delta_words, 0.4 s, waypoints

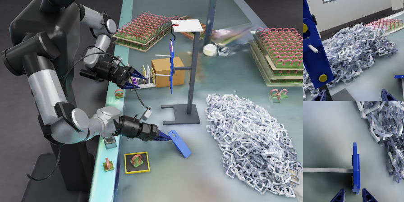R 68 894 829, 89 43 12, 44 -80 -41, 21. L -56 733 1043, 89 1 -45, -44 23 -87, 59. Camera 962, -1 63 78, 100 1 0

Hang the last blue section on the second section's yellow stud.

R right 13 down 3 away 1 tipaway 0 close 2 L right 0 tipaway 0 open 1
